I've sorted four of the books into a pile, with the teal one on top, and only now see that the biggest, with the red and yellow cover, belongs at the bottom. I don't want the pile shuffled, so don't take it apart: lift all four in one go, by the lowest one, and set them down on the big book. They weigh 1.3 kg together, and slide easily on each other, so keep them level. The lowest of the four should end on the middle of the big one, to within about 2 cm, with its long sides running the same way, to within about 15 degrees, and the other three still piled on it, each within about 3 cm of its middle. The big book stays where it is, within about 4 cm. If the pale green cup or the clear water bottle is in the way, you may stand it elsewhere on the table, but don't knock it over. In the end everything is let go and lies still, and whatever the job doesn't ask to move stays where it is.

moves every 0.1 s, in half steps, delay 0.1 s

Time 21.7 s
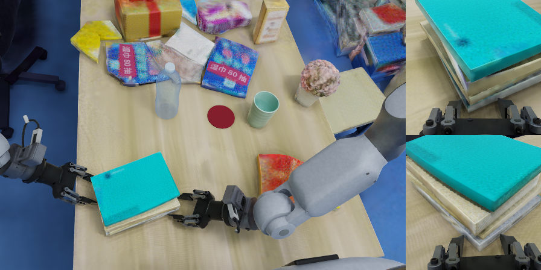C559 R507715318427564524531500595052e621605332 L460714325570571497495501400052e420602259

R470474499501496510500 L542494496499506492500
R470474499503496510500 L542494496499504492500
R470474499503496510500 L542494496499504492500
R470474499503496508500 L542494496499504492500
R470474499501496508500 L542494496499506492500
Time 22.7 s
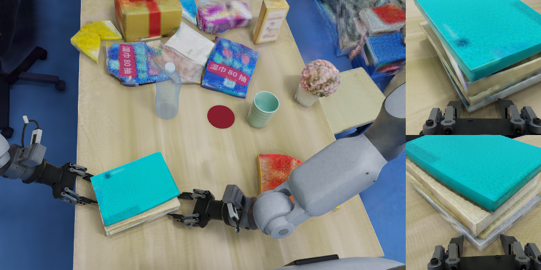C559 R507715319427564525532500595053e620605332 L461714325570571497495501400052e420602259

R472474497501496508500 L540494496499506492500
R472474497501496508500 L540494496499506492500
R471474495503496508500 L540494496501506494500
R470474497503496510500 L540494496501504494500
R470474497501496510500 L540494496499504492500
R468468497501496510500 L542492498499506492500
R464464497503496512500 L544490498501506492500
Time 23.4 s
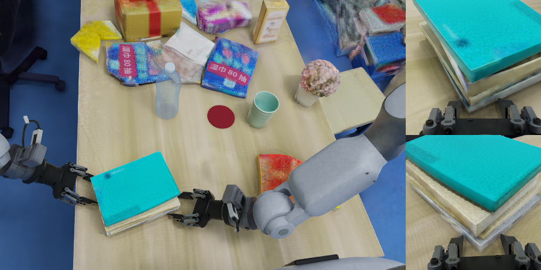C559 R507715319427564525532500595053e620605332 L461714324570571497495501400052e420602259

R462460499503496512500 L546488500501506492500
R460458500503496512500 L546488500501506490500
R458454500503496514500 L548486500501506490500
R456452500503496514500 L548486502501506490500
R456452500503496514500 L548486502501506490500
R452444500503496516500 L550478502501506490500
R450438502503494516500 L551472504503506490500
R450432502503494516500 L551466506503506490500
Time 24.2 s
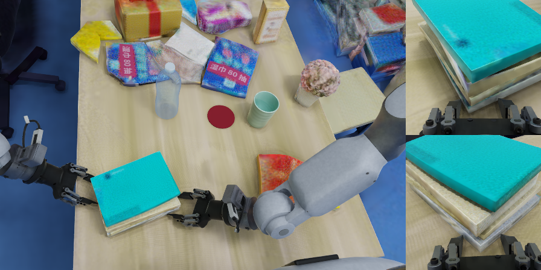C559 R507714319427564525532499595053e621604332 L461714324570571496495500400053e420602258

R452428502503496516500 L551462506503506490500
R452434500503496516500 L551468506503506490500
R452442500503496516500 L551476506503506490500
R454446500503496516507 L551480506503506490500
R454446500503496516500 L551480506503508490500
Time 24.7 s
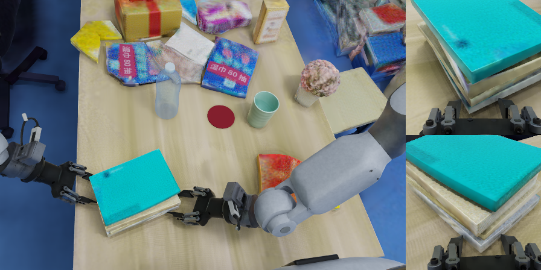C559 R507712319427564525532500595054e621602332 L461712324570571496495500400053e419601257

R452446500503496516500 L551480506503506490500
R452446500505496516500 L551480508503506490500
R452446502505496516500 L551480508503506490500
R452448500503496516500 L551480508503506490500
R452448500503494516500 L551480508503506490500
R452448500503494516500 L551480508503506490500
R452448500503496516500 L551480508503506490500
R452448500503496516500 L551478508503506488500
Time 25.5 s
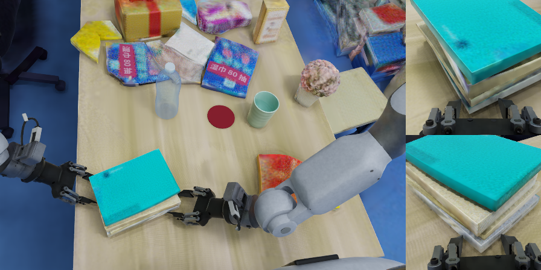C559 R507711319427564525532499595054e622601332 L461712324570571496495500400053e419600257

R452448500503496516500 L551478508505506488500
R468432505505498516500 L571464508503510488500
R483414510506498518500 L591450510503512488500
R487420509505498516500 L595452512503512488500
R484436505505498516500 L591460508503512488507
R484442503505498516500 L589464506503512488500
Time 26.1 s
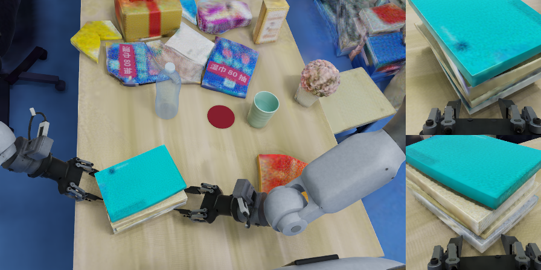C559 R512706320427563527534499594055e627598331 L466708325570571494493499400054e419599257

R484442505505498516500 L589464508505512488500
R485442507505498516500 L589464508505512486500
R484442505505498516500 L589462508503512486500
R485440507505498516500 L589462506503512488500
R478442506505498516500 L583464505503510488500
